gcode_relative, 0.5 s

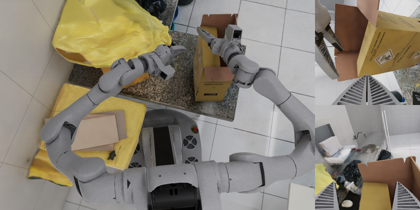R 633 -253 474, 88 13 -46, 2 -97 -24, 119. L 572 -121 436, 50 -75 -44, -24 37 -90, 0. Camera -46 30 1442, 34 -1 -94, -9 -100 -2

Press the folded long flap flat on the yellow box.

T1 G91 G1 X4.5 Y2.9 Z-15.4 A-0.2 B-0.1 C-0.1 S119.8
